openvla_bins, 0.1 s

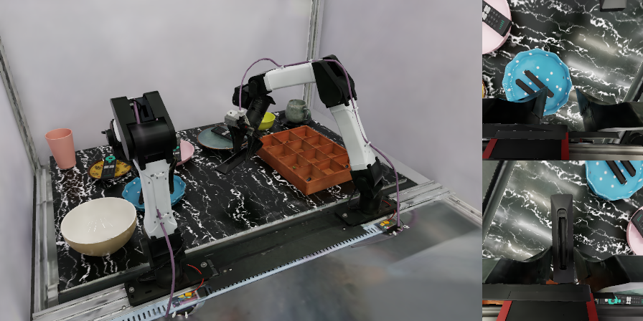R 0 -20 1219, -44 89 -9, -81 -36 47, 44. L -228 70 1111, 49 34 80, 74 32 -59, 62. Camera 705, 0 -86 -51

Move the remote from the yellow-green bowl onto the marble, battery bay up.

125 136 130 128 120 122 84 128 128 128 128 128 128 188
